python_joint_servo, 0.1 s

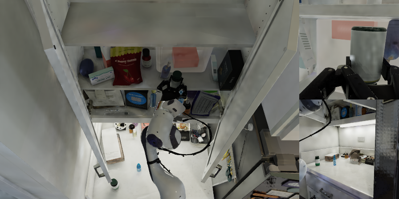R joints 9 11 -12 -42 -34 134 26, 657 -81 859, 90 -44 -4, 44 90 -1, 49. Camera -41 146 1744, 56 -8 -83, -13 -99 1
arm.servo_j([0.161, 0.188, -0.201, -0.735, -0.598, 2.340, 0.452])
arm.gripper.move(0.049)

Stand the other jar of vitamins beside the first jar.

arm.servo_j([0.163, 0.188, -0.199, -0.733, -0.596, 2.337, 0.450])
arm.gripper.move(0.009)
